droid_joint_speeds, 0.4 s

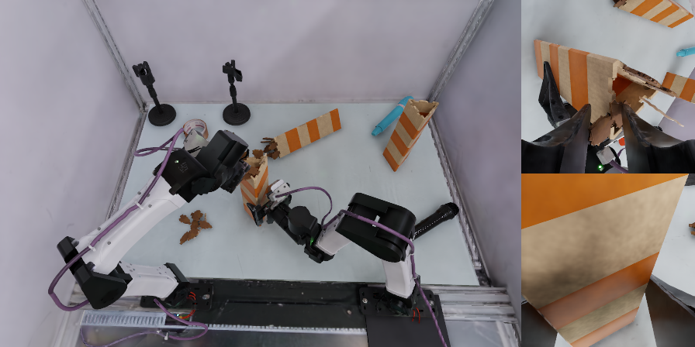R joints 61 113 36 75 18 2, 276 78 96, 74 67 -4, 67 -74 -2, 73. L joints -44 73 83 -65 -26 -89, 251 115 280, 68 -7 -73, 57 -58 58, 28. Camera -184 21 963, 53 6 -85, 4 -100 -4

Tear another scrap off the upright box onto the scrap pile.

[0.00, 0.00, 0.00, 0.00, -0.01, -0.01, 0.22, -0.01, 0.00, 0.00, 0.00, -0.01, -0.01, 1.00]
